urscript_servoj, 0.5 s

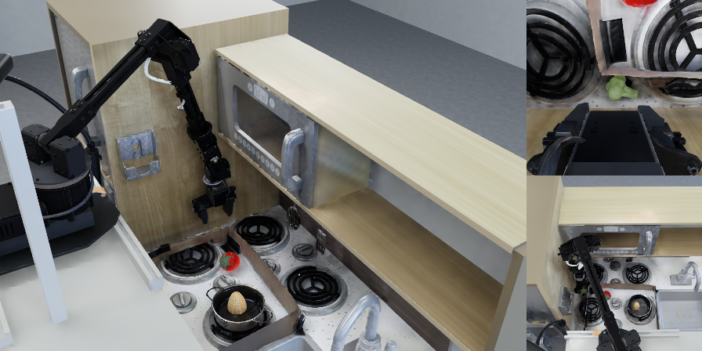R joints 23 66 2 23 14 93, 324 150 62, 7 12 -99, -100 6 -6, 45. Camera -126 -764 810, 45 71 -54, 85 -53 0
servoj([0.4091, 1.1572, 0.0434, 0.4079, 0.2389, 1.6236])
rq_move(48)

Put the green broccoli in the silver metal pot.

servoj([0.4050, 1.2340, -0.0193, 0.4267, 0.2799, 1.6094])
rq_move(47)
